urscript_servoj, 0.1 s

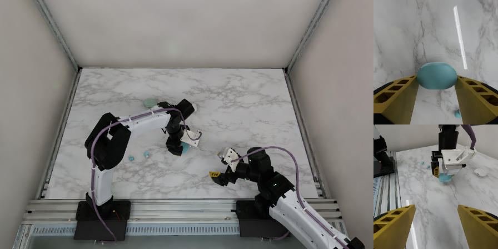R joints 33 26 10 -17 -28 -18, 150 -122 114, 40 79 -47, 89 -45 0, 78. L joints -43 115 82 -52 13 64, 258 7 47, -10 -23 -97, -95 31 2, 60. Camera -164 1 956, 50 -1 -86, -1 -100 1
servoj([0.5679, 0.4471, 0.1815, -0.3047, -0.4915, -0.3058]) # right
rq_move(43) # right
servoj([-0.7442, 2.0019, 1.4358, -0.9056, 0.2241, 1.1088]) # left
rq_move(93) # left

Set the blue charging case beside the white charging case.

rq_move(42) # right
servoj([-0.6962, 2.0251, 1.4625, -0.8483, 0.1895, 0.9004]) # left
rq_move(102) # left
